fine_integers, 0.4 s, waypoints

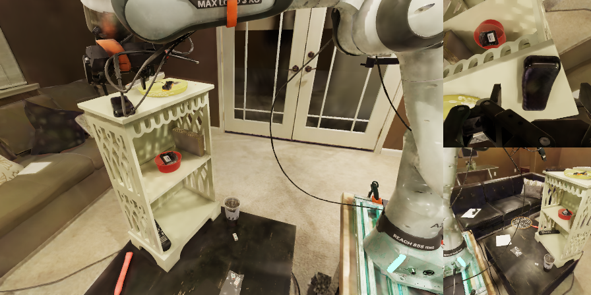R 729 172 812, 41 -29 -86, 57 83 0, 88. Camera 254 561 963, 39 -76 -51, -90 -44 -3
72947,17211,81166,7768,25120,-2133,8807

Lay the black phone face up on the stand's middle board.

76037,16845,82014,8231,24466,-2428,8808
